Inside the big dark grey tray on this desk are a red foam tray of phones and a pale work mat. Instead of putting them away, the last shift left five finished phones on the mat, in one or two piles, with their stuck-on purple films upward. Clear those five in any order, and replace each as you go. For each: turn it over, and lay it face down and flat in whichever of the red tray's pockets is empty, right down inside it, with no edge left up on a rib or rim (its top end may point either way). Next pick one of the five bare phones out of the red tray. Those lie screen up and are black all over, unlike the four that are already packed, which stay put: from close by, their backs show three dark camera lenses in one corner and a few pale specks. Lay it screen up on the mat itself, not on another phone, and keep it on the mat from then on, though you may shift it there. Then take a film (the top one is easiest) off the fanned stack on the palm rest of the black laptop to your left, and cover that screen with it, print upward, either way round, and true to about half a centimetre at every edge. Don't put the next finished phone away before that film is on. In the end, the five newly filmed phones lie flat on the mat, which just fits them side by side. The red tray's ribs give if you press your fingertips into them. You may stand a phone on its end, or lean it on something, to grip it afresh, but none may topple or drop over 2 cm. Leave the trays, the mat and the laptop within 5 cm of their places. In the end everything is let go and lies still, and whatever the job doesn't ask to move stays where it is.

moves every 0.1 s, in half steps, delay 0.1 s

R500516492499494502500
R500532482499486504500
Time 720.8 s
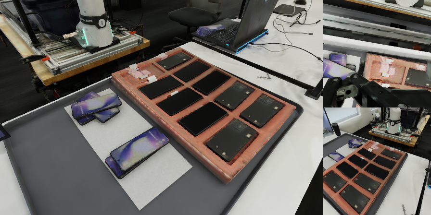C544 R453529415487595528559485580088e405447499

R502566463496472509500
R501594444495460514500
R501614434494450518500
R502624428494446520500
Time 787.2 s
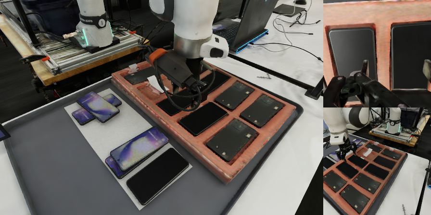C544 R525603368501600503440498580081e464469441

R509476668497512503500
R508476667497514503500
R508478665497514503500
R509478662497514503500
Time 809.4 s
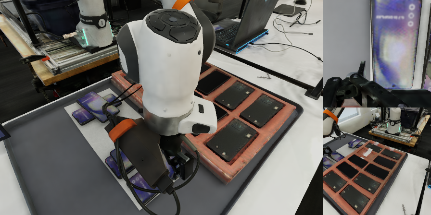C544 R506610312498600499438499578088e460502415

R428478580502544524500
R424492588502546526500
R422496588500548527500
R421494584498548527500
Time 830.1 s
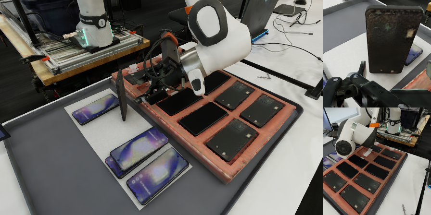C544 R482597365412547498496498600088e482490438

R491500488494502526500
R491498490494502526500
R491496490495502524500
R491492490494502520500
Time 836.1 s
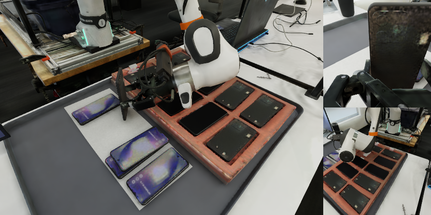C544 R474597362407536497497501600075e483493438

R512384534515486470490
R514428550520482462490
R516468560522480456490
R516498566526480453490
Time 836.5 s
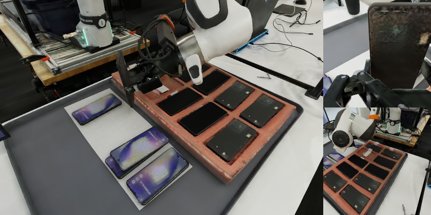C544 R481584364416554492488496599075e475477443

R513512565527480450490
R513514563527482450490
R512510561527482448490
R514508560525480449490
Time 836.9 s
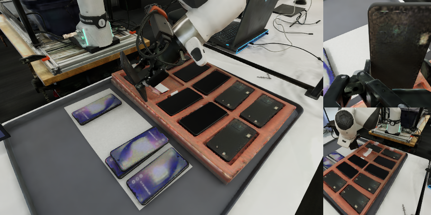C544 R485588369430571492479491597075e468468446

R516506560525480449490
R517506562525480449490
R519506561525480449490
R519506561523478449490
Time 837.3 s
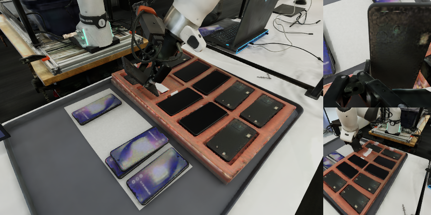C544 R491591375454589495466488593075e459460450

R520506559521478450490
R520506559521478450490
R520506559521478450490
R521506557521478450490
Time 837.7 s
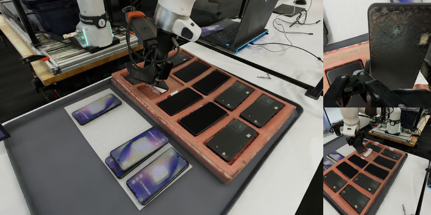C544 R496594380475597501456488589075e453456452

R521506555519478450490
R523506552519478448490
R522506550517478449490
R520506549517478451490
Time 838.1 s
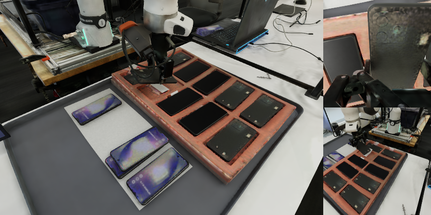C544 R502597386501599510446492584075e449454452

R519506545516478453490
R513514536510482465490
R506520525505486476490
R502526518503490485490
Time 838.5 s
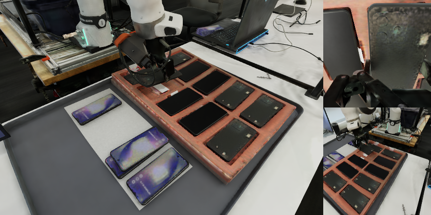C544 R505599391519597518438497579075e447455451

R502528516502492489490
R501526512502494489490
R498518509500496492490
R495516505499496494490
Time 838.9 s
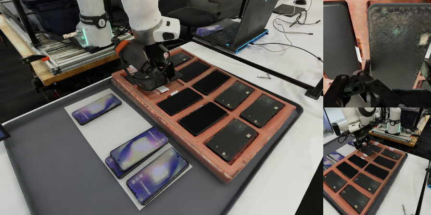C544 R506603393522596520437499577075e448456449

R493516506
R495516505
R496516507
R493510506
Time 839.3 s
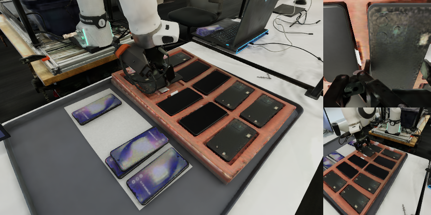C544 R506605392522596519437499577075e449457447

R493506506
R495502505
R495500505
R495498505
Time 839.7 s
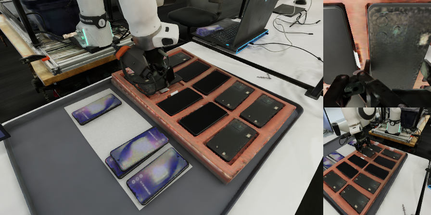C544 R506606393522596519436499577075e449457446

R495500505
R493500506
R495498505
R497498503
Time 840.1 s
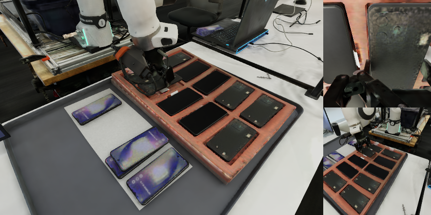C544 R505606393523595519436500577075e449457446

R499496502
R500496502
R500494500
R498494500
R503502503
R506510507
R508514508
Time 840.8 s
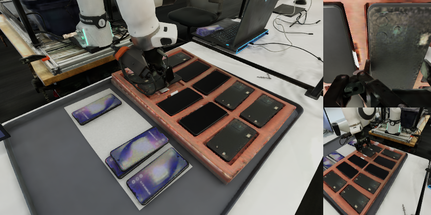C544 R506606393523595519436501576075e449457447

R508514506
R507518503
R506522501
R504528499
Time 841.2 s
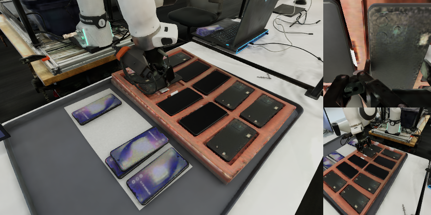C544 R506607394524595519436501577075e449457446

R504530499
R503528497
R505522497
R507516496
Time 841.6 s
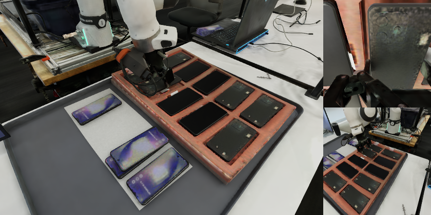C544 R506609395523595519436501577075e449458445

R507512496
R507512496
R507512496
R507512494
R507508494
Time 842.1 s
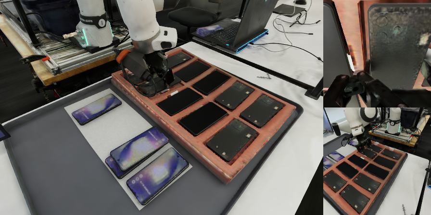C544 R506610395523595519436500577075e450459445

R509506494
R507502494
R505500497
hold
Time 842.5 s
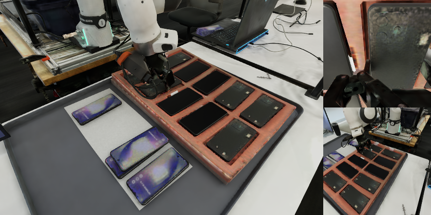C544 R507611394523595519436501577075e450459444

hold
hold
hold
hold
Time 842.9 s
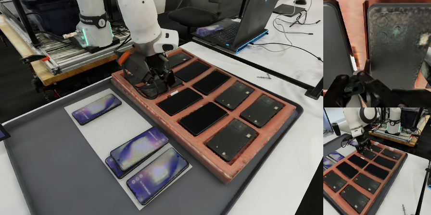C544 R507611394523595519435501576075e450460444

hold
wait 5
R499498502502502500514
R499498502502500500506
R499498502502500500506
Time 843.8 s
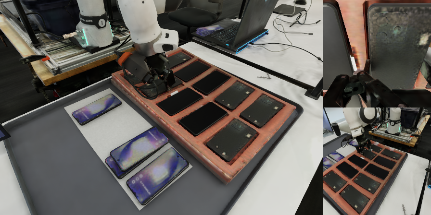C544 R507611394524595519436501577081e451460444

hold
hold
hold
hold
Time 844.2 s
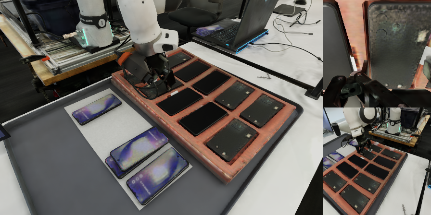C544 R507611394524595519436500577081e451460444

hold
hold
hold
hold
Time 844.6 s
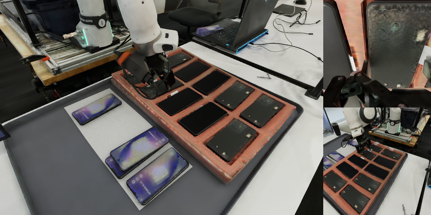C544 R507611394524595520436500577081e450459444

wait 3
R500484498
R500468498
R515458476492500510507
R531452456486500518507
R533464457484500520505
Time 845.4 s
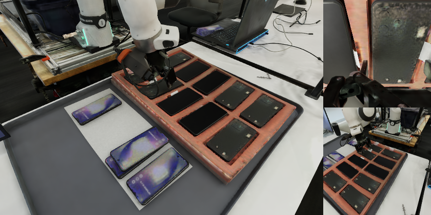C544 R508606391522596518435501576088e450458446

R546484450483500523500
R547504448481500525500
R544516442482502527500
R538526452485502522500
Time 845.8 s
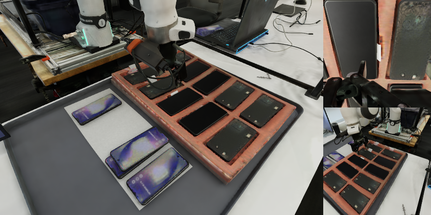C544 R514601384512599509434501575088e454458448

R535530455486502520500
R529530458488502517500
R528526461490502517500
R527524467489502515500
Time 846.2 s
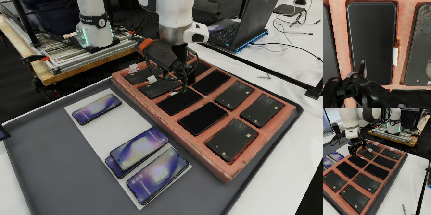C544 R518603379505600504433501574088e458461447

R526522471491502512500
R522522478492502510500
R520520479492502510500
R518520479492502510500
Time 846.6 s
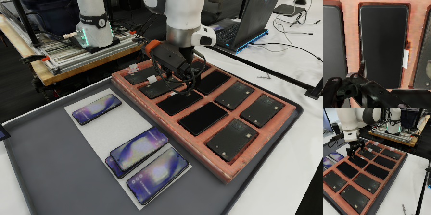C544 R520604375501600500433500574088e462464446

R520520479491502512500
R519520483492502510500
R516520488494502508500
R512518491495502505500
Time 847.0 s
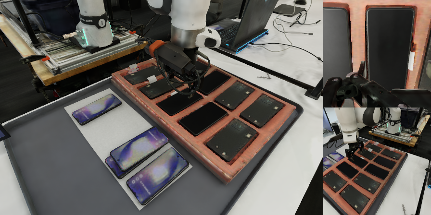C544 R521604374499600499433500574088e463465445

R509518494495502505500
R507516494495502505500
R507516496495502505500
R510516498
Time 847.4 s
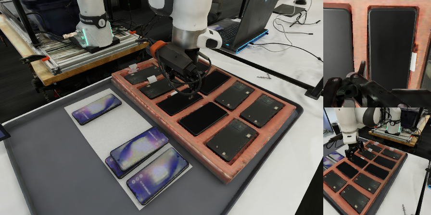C544 R521605373497600498433500574088e464466445

R508512498
R505506497
R501502496
R499498496
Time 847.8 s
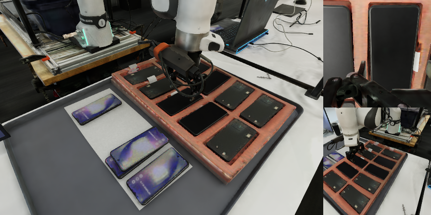C544 R522606373496600497434500575088e465467445

hold
hold
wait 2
R500510498
R500520498
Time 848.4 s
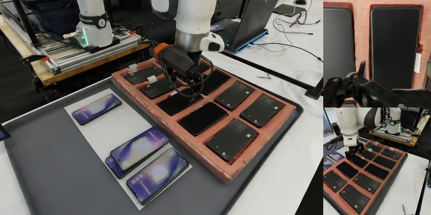C544 R523606373496600496434500575088e466467445

R498520499
R498526499
R497526497
R499522496
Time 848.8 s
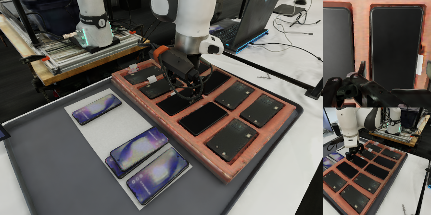C544 R522609373496600496434500575088e466468444

R499520496
R501520496
R501518496
R501520496
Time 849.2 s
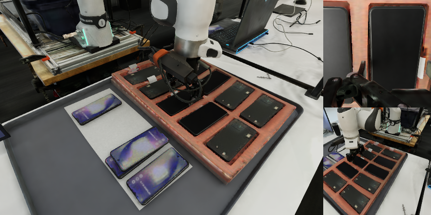C544 R522612373496600496434500575088e467469443

R501522496
R503518495
R503512495
R503508495
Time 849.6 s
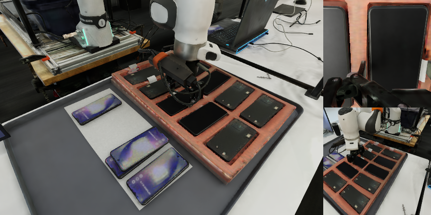C544 R522613373496600496434500575088e468470442

R503506495
R503506495
R503506495
R503506495
R503506495
R503506495
R501506496
R501504498
R501504498
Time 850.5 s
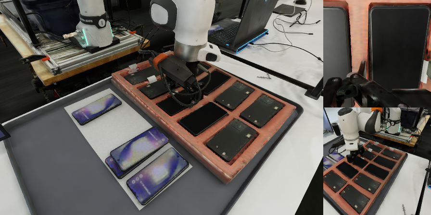C544 R522614372496600496434500575088e468471442

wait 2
R501506498
R501512498
R503514497
R503518497
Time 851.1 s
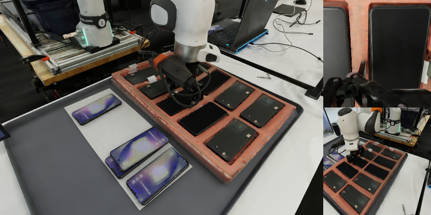C544 R522614372496600497434500575088e468471442

R503516497500500500460
R503514497500500500460
R501514498500500500460
R497518503502500500469
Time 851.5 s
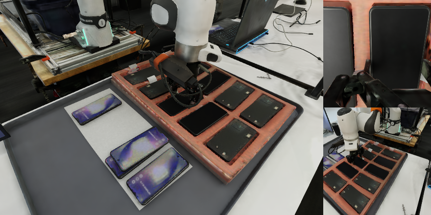C544 R523614372496600496434501575075e468471441

R497518503502500500469
R497518503502500500469
R497518503
R497518503
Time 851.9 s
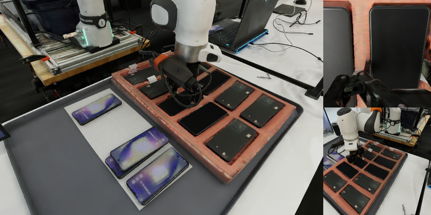C544 R523613372497600497434500575075e467470441

R497518503
R497518503
R497518503
R497518503
R497518503
R497518503
R497518503
R497518503
R497518503
R497518503
R497518503
R497518503
R497518503
R497518503
R497518503
R497496503
R499476502
R477446489
R458416477
R432422463
R409432452501498498490
R398448458
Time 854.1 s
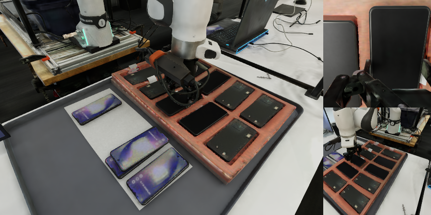C544 R516607363498600495435502576075e463469440

R416462483506496501490
R419470496508496500490
R422470502508496498490
R417470497507496496490
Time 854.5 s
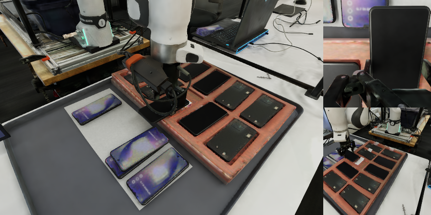C544 R505607357498600496435502576075e459468437

R429468502507496496490
R425466497507498496490
R423466495505498497490
R421466494507498496490
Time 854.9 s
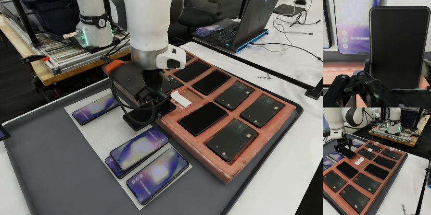C544 R494607351499600497435502576075e455468435

R416466491505496497490
R413466488505496497490
R417468489505496497490
R424468489505498497490
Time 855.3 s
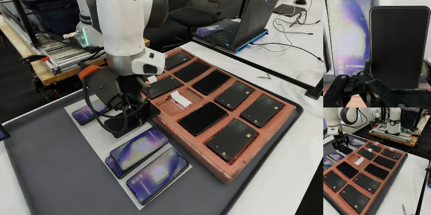C544 R481607345500600497434502576075e450468433

R451470501506498499490
R466484504506498499490
R479498507506496499490
R488500509506496499490
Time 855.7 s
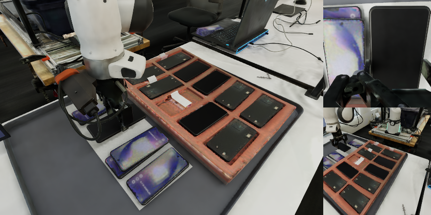C544 R473607342500600498435502576075e447468431

R494510512505496497490
R500512510
R507510511
R510508508
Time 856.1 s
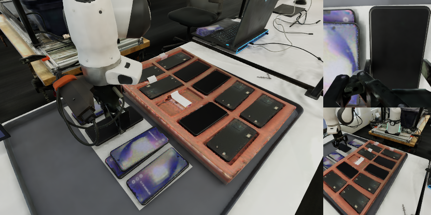C544 R471612343499600500434500575075e447470429

R510502508
R512498507
R510496508
R512498507
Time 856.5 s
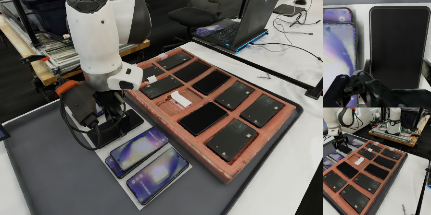C544 R471615343499600500434500575075e448472427

R510496508
R510492506
R510486506
R510482506
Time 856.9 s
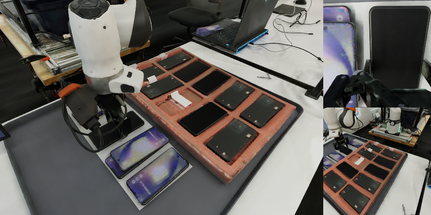C544 R471617343499600500434500575075e448473427

R510480506
R508480506
R506480507
R504480507
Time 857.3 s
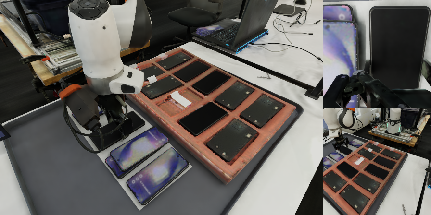C544 R472617342501600499434501575075e448473427

R500484510
R499488513
R497494515
R495498515
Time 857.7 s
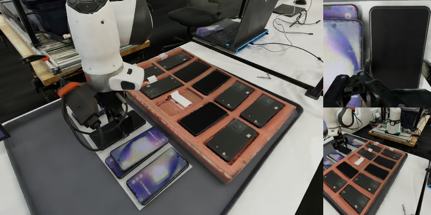C544 R473615342502600499433502575075e448472427

R497500513
R498500509
hold
hold
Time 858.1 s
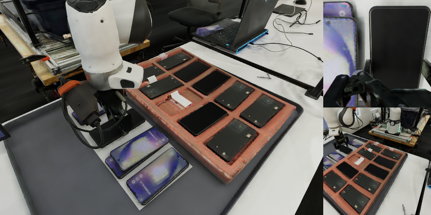C544 R472615344501600500433501575075e448471428

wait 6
R501510494
R500518492
R502522491
R502528489
R503532487
R503532487
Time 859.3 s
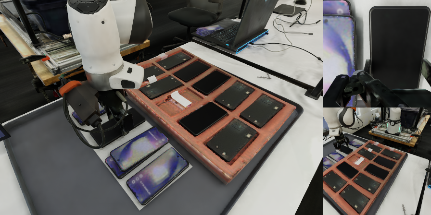C544 R472616345501600501433500574075e448472428

R504530483
R506530480
R507528478
R507526478
